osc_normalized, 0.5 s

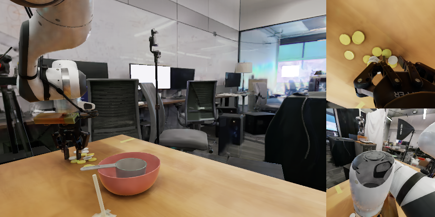R 495 369 15, 0 -1 -100, -65 76 -1, 40. Camera 260 -366 285, 69 71 -14, 72 -69 -2

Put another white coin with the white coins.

[-0.001, 0.005, 0.193, 0.047, 0.054, 0.009, 0.61]
